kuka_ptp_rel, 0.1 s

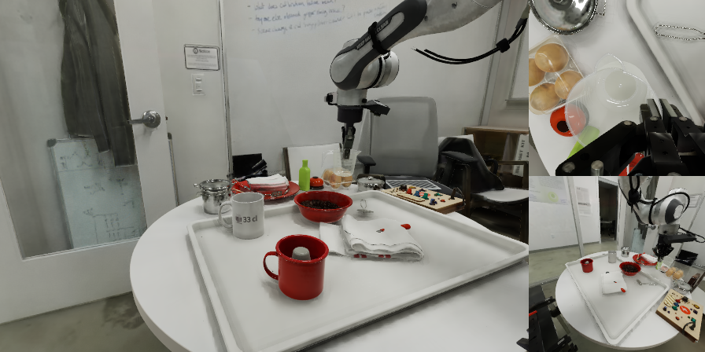R joints -18 54 10 -64 -12 123 -56, 778 -168 157, 9 -5 -99, -77 63 -11, 4. Camera 134 490 327, 85 -46 -26, -48 -88 -2

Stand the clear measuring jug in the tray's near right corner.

PTP_REL {A1 0.01, A2 0.09, A3 0.01, A4 0.08, A5 -0.03, A6 -0.05, A7 -0.02}
GRIP(0.1)
